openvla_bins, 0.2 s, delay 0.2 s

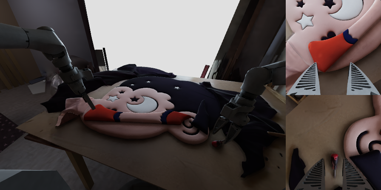R 409 220 607, -18 88 44, -39 -47 79, 57. L -328 56 712, 16 76 63, 69 37 -63, 97. Base. Camera 570, 0 -86 -50

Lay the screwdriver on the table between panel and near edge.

128 142 137 129 149 142 123 128 128 128 128 128 128 209 128 128 128
